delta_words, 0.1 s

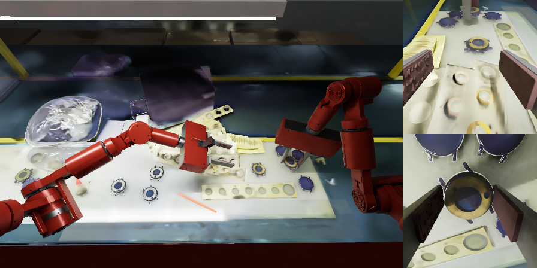R 317 578 353, 1 100 0, 94 -1 -35, 48. L 97 550 358, 91 42 1, 1 0 -100, 66. Base. Head 0 50. Camera 617, 0 77 64, 100 0 0

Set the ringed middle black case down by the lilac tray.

R left 5 away 1 ccw 1 close 6 L tipaway 0 close 1 B500500500 E500500
